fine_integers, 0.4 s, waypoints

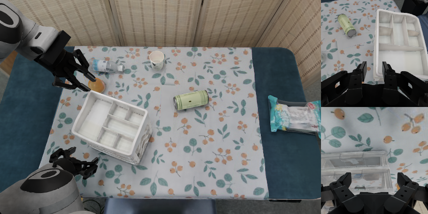R 355 255 118, 54 -21 -81, 42 91 4, 85. L 552 212 292, -22 -55 -81, -93 37 0, 30. Camera 220 -20 862, 39 0 -92, -2 -100 -1
35514,25512,11785,5546,24615,-1240,8499,55165,21158,29193,14510,-21315,4693,3031

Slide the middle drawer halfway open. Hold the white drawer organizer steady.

38613,24678,7548,5655,24499,-1259,8500,53888,17888,25163,14410,-21402,4668,3018
